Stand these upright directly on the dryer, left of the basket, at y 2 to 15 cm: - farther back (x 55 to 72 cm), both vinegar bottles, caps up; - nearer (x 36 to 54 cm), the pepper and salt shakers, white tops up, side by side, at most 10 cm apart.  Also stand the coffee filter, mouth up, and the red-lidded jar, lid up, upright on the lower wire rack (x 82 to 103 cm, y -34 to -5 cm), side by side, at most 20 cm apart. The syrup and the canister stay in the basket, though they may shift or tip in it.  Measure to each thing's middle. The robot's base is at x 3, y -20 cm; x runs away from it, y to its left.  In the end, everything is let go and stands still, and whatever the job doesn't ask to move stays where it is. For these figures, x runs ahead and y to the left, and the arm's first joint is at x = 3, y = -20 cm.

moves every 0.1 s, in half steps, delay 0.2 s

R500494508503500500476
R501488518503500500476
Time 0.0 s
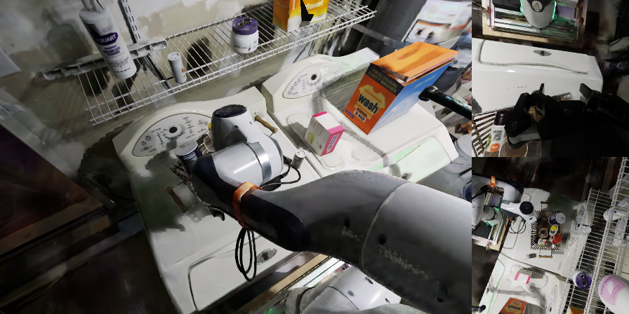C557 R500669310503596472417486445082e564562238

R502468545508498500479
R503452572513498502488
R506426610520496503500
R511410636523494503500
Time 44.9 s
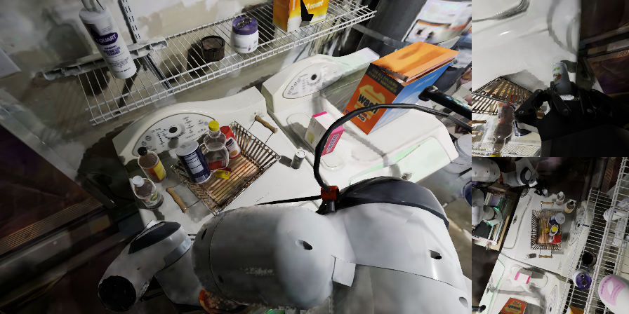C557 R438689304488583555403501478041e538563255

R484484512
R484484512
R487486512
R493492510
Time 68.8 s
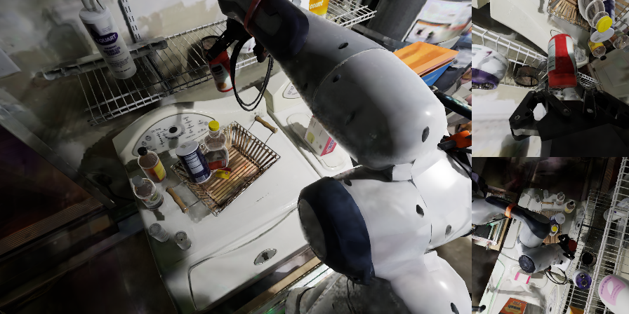C557 R480597411442575531451498413063e546566276

R432452585517554520490
R424486609519558523490
R413516603514548520490
R406534587508536514490
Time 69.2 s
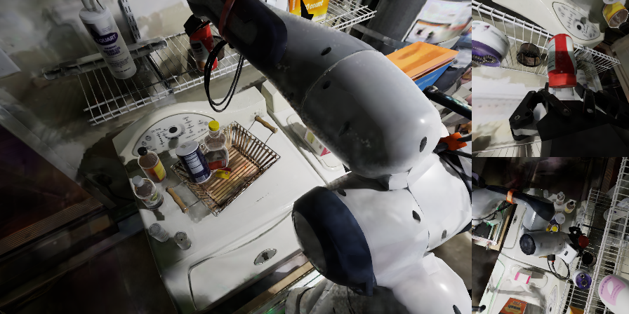C557 R469587420445566552433502426063e542567276

R428528563503524511490
R452512548501516510490
R481490532500512508490
R498474521498508507490
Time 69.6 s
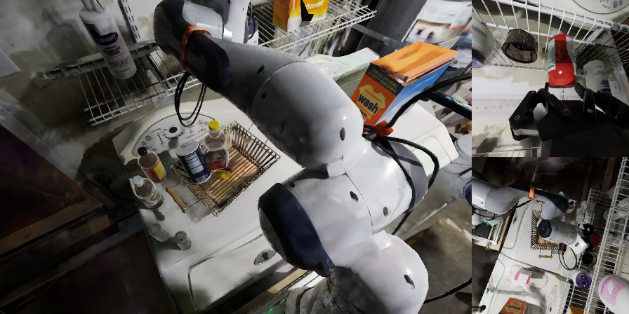C557 R456596429450561562424503435063e533572281

R505470511497506506490
R507470510497506506490
R507474510496506504490
R508476509496506504490
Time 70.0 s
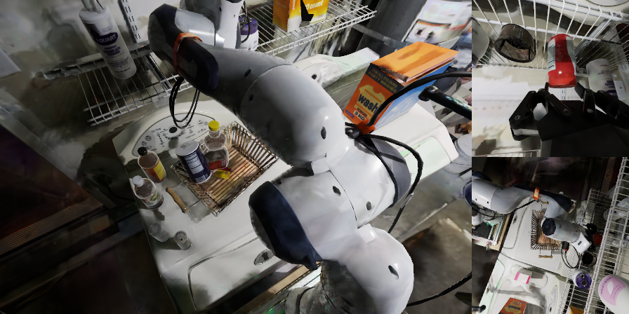C557 R454596430450560563423503436063e531573283

R508480509496504504490
R506490506
R504498504
R500504503
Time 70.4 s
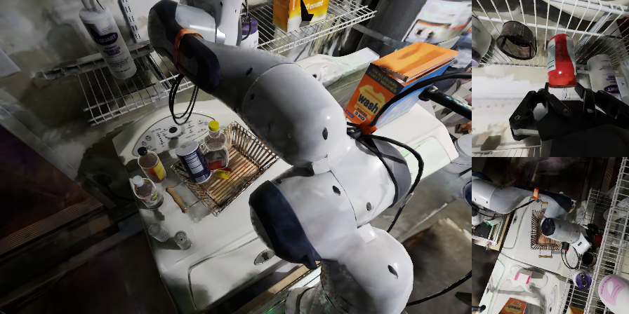C557 R456593431450559564421500438063e531573283

R499504501
R497504500
hold
hold
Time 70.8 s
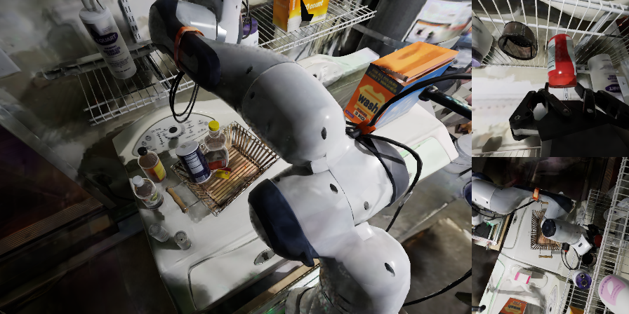C557 R456593432451560563421500438063e531574284

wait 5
R499506496
R499512493501500501490
R497520491
R497530491503500503490
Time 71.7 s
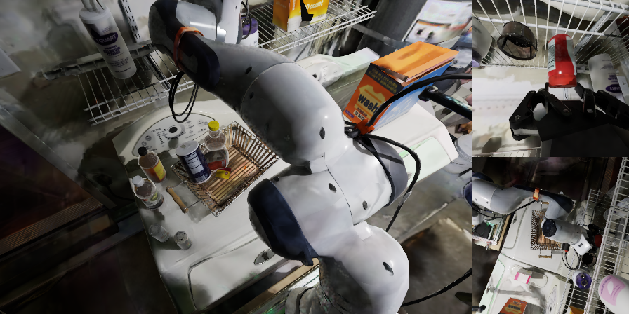C557 R455593432451560563421500438063e531574284

R497530491
R497526491
R500518492504498502519
R500510492506498500519
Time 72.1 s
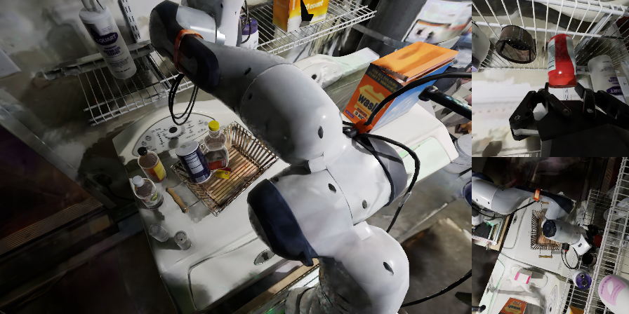C557 R455597432450560563421498439063e531574284

R502508490504498499519
R502510490504498499513
R505500485503498500505
R509490480
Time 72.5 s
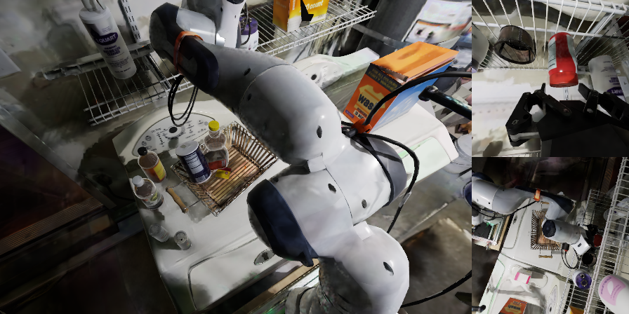C557 R455596432450559563421498439082e531574284

R518462466
R528436454
R544428422
R559432394
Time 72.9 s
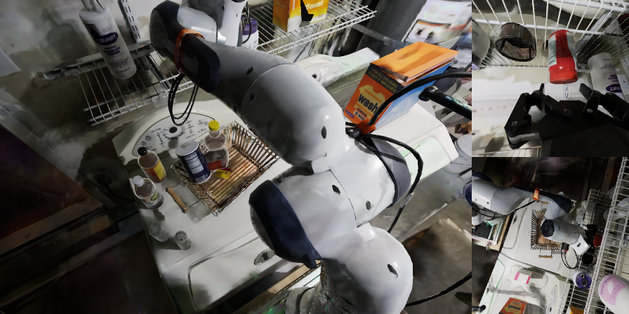C557 R456591431449557565421499439082e533572281

R567454376493498496500
R570476367493498496500
R558498384492498497500
R545514405492498497500
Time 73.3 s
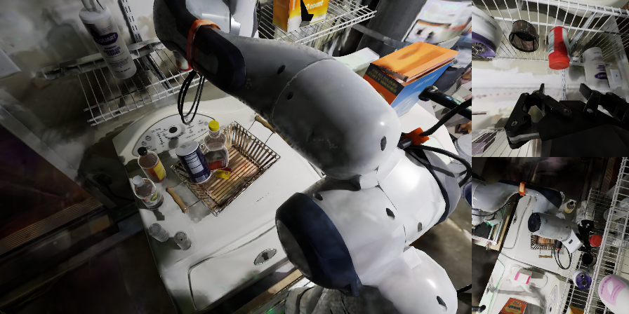C557 R463578420449555566421501439082e542566273

R527524436493498498500
R514528459494500497500
R505526476
R500524486
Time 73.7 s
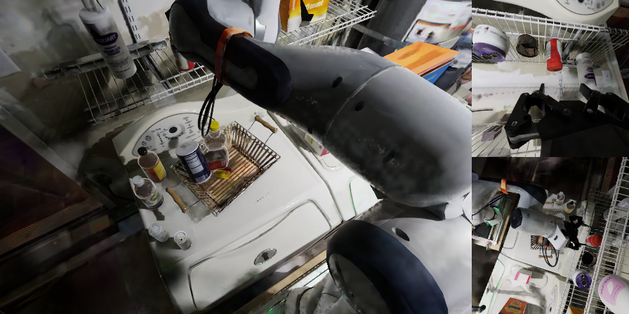C557 R469576410448557564422499438082e551563265

R497518489
R499516490
R500510492
R502504493
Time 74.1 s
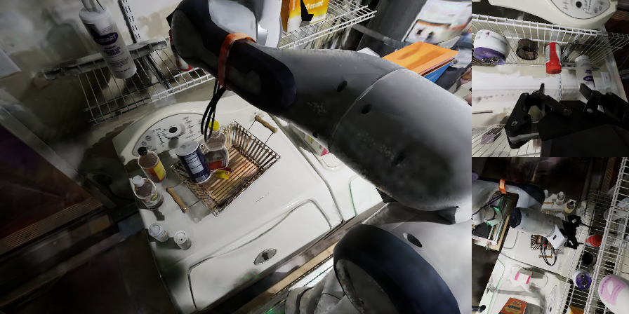C557 R469579409449558564421499438082e552562264

R503500497
hold
hold
hold
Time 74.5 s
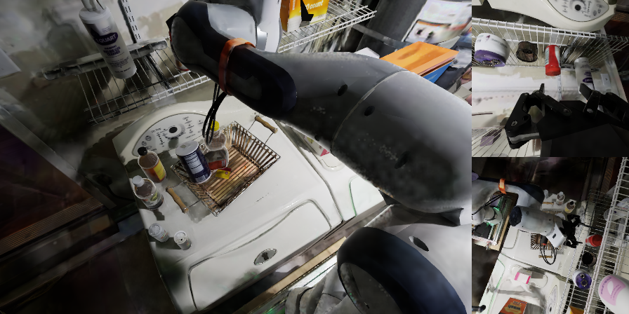C557 R469579407450559563421499438082e553562264

hold
hold
hold
hold
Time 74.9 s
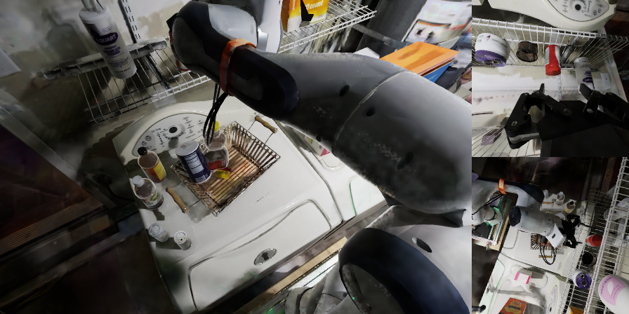C557 R469579407450558564421499438082e553562263

hold
hold
hold
hold
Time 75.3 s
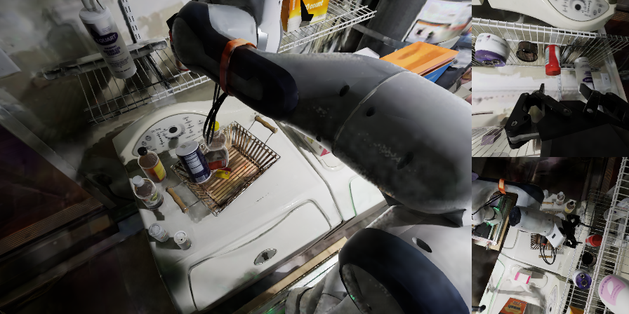C557 R469579407450558564421499438082e553562263

hold
hold
hold
hold
